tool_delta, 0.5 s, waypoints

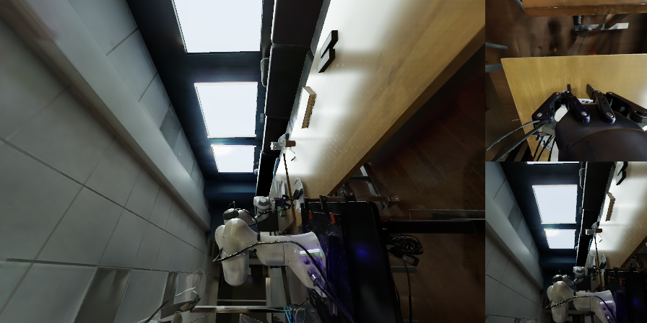R 1458 393 142, 1 100 4, 42 3 -91, 44. Camera 414, 99 -3 -15, 3 100 0

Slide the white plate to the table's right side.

R500504504496498502500
